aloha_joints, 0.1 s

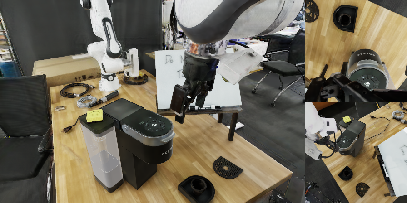R joints -47 -37 49 -145 34 122 -22, 436 45 401, 13 0 -99, -3 100 0, 88. Camera 217 403 669, 61 -63 -48, -73 -68 -4
[-0.824, -0.644, 0.864, -2.524, 0.586, 2.133, -0.381, 1.00]

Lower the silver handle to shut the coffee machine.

[-0.825, -0.652, 0.865, -2.525, 0.590, 2.127, -0.385, 0.99]
